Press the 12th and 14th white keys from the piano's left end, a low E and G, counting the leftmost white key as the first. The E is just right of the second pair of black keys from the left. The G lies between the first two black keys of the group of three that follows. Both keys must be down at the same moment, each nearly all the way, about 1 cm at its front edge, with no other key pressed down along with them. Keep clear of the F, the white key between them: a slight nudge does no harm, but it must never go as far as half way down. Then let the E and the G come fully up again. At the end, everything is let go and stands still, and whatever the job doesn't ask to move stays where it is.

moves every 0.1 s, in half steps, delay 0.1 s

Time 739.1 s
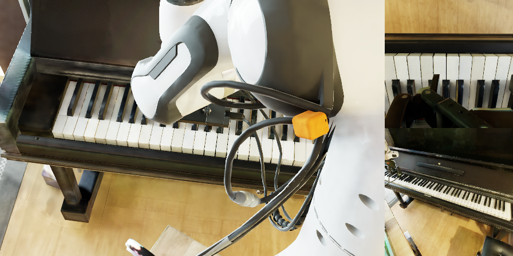C557 R495719394500600499401500513088e530571321

hold
hold
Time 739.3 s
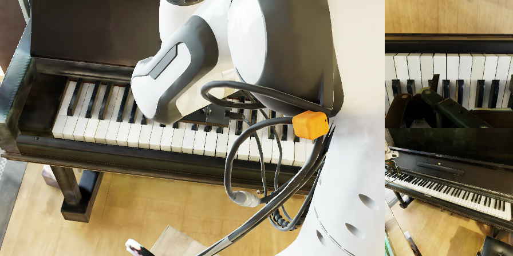C557 R495719394500600499401500513088e530571321

hold
hold
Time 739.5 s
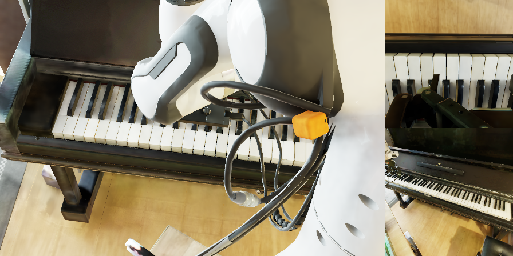C557 R495719394500600499401500513088e530571321

done
